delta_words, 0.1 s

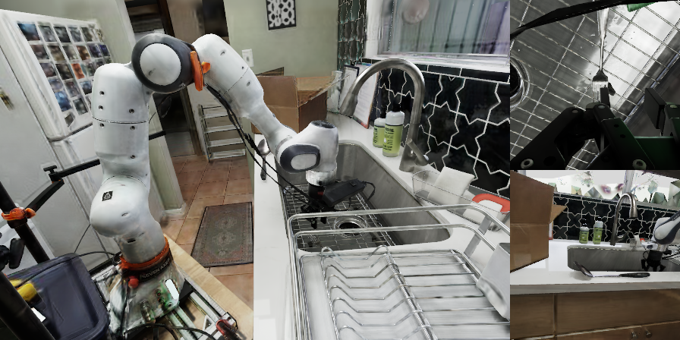R 149 553 680, -3 100 3, -86 -2 -51, 39. Camera 707, -5 44 90, 99 12 0

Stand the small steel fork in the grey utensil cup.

R right 10 down 10 away 7 ccw 2 tipright 1
